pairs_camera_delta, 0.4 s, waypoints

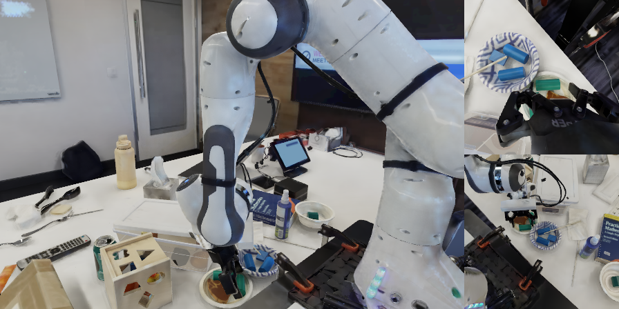R 21 364 791, 38 87 31, -5 36 -93, 88. Camera 632, 3 -94 -33

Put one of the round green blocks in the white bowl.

position x=-2 y=+0 z=+1 rotation rx=-0.1 ry=+0.0 rz=+0.0 grip=+1
